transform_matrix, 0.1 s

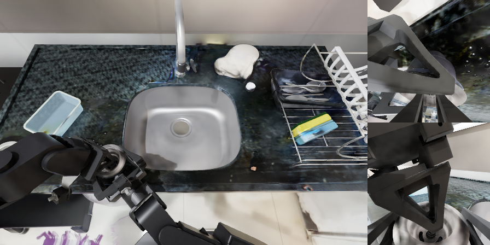R 379 242 69, 72 68 13, 69 -73 0, 87. L 383 243 65, 21 -32 -92, 50 84 -18, 16. Camera 235 54 553, 46 -2 -89, -1 -100 1
right matrix: -0.090 0.687 0.721 0.379 -0.088 -0.727 0.681 0.242 0.992 -0.002 0.126 0.069; gripper: 0.087
left matrix: -0.838 0.504 0.211 0.383 0.427 0.845 -0.323 0.243 -0.341 -0.180 -0.923 0.065; gripper: 0.016

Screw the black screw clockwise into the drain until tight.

right matrix: -0.092 0.696 0.712 0.377 -0.087 -0.718 0.690 0.243 0.992 0.002 0.127 0.069; gripper: 0.077
left matrix: -0.822 0.507 0.261 0.377 0.400 0.839 -0.369 0.246 -0.406 -0.199 -0.892 0.062; gripper: 0.000
